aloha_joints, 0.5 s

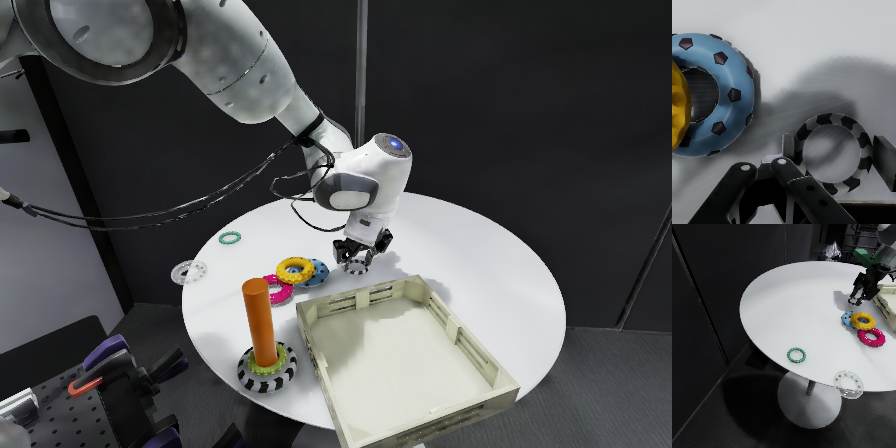R joints -7 47 2 -94 31 141 81, 693 -18 36, 11 32 -94, 94 -35 -1, 58. Camera 185 -484 536, 60 63 -49, 72 -69 0
[-0.122, 0.819, 0.029, -1.644, 0.540, 2.454, 1.416, 0.67]

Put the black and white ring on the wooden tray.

[-0.129, 0.876, 0.039, -1.602, 0.549, 2.472, 1.398, 0.47]
